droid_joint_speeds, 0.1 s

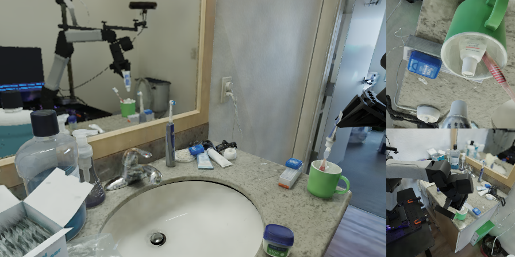R joints -44 116 121 -75 -22 114, 402 -255 223, 49 4 -87, -38 91 -17, 32. Camera 244 434 396, 68 -65 -34, -68 -73 4

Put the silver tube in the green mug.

[-0.01, 0.01, -0.05, 0.01, 0.01, -0.04, 0.64]
